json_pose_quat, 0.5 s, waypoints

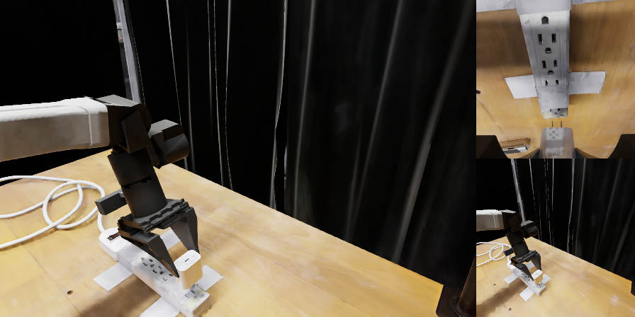R 514 -128 98, 4 -36 -93, 100 -5 7, 39. Camera 278 -422 456, 70 56 -43, 63 -78 1
{"arm": {"position": [0.514, -0.128, 0.098], "rotation": [0.149, 0.716, 0.673, -0.110], "gripper": 0.039}}

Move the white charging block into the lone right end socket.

{"arm": {"position": [0.514, -0.125, 0.090], "rotation": [0.142, 0.705, 0.687, -0.109], "gripper": 0.000}}
